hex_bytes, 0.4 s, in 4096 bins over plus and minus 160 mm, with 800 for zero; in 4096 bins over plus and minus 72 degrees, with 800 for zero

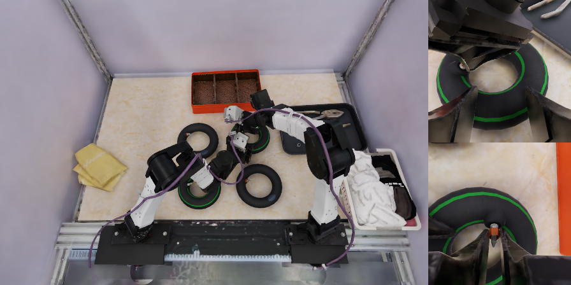R 87 918 569, -57 77 27, 11 -25 96, 13. L 95 917 503, 57 8 82, 82 -1 -57, 56. Camera 979, -3 88 48, 100 4 0

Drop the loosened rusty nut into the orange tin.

8107F67C07FC8017FFFFF8017FA80080080080057F
